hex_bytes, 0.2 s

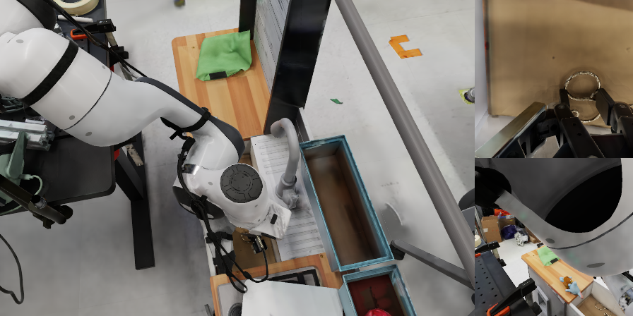R 37 880 235, 9 100 2, -37 2 93, 36. Camera 959, 0 89 45, 100 0 0

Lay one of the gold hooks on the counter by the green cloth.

8418776BD7FA7FE802FFF
